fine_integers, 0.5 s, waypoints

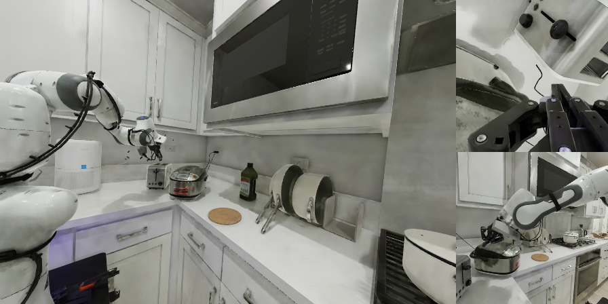R 505 484 258, 46 46 -76, -8 87 49, 0. Camera 136 -618 381, 69 72 -3, 72 -69 7
50491,48442,25767,628,25664,6935,47

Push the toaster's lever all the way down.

49529,56200,21883,7121,25392,8832,4
